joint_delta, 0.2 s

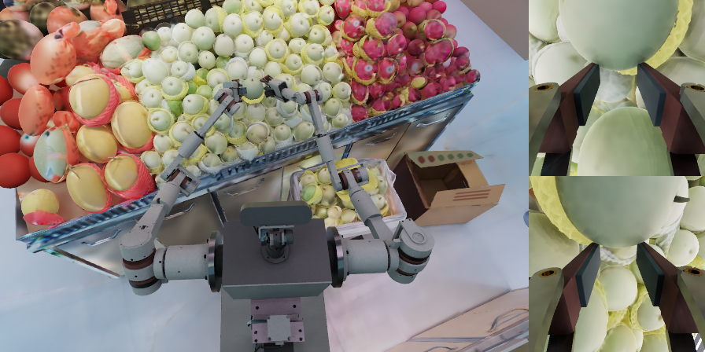R joints 160 -101 -100 -47 19 60 -110, 838 8 1134, 75 42 -51, 38 37 85, 34. L joints -144 -93 135 -78 -11 79 43, 808 120 1130, 70 -18 -69, -71 -7 -70, 35. Camera -199 24 2222, 46 0 -89, -3 -100 -2

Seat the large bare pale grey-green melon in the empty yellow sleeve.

R500497500500500501502501 L504501500495498492503499
